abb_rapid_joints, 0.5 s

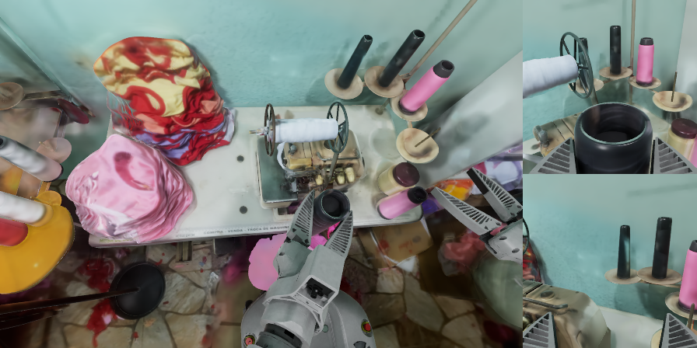R joints -79 -14 18 -145 17 -42 23, 524 -209 310, 90 35 -26, 36 -93 0, 99. L joints 75 39 -9 -150 -43 46 -2, 489 88 318, 77 -53 -35, -57 -82 -1, 70. Camera 382 268 771, 37 -11 -92, -9 -99 8
T_ROB_R: MoveAbsJ [-79.0,-13.7,17.6,-144.8,16.7,-41.6,23.1], vmax, fine, tool0;
T_ROB_R: g_MoveTo 98.6;
T_ROB_L: MoveAbsJ [75.4,39.3,-9.3,-150.1,-43.4,46.4,-2.4], vmax, fine, tool0;
T_ROB_L: g_MoveTo 70.5;

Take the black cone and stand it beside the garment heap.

T_ROB_R: MoveAbsJ [-71.0,-15.5,18.2,-137.8,17.1,-43.2,23.0], vmax, fine, tool0;
T_ROB_R: g_MoveTo 99.7;
T_ROB_L: MoveAbsJ [84.6,37.4,-16.4,-147.3,-40.7,39.1,-6.2], vmax, fine, tool0;
T_ROB_L: g_MoveTo 30.1;
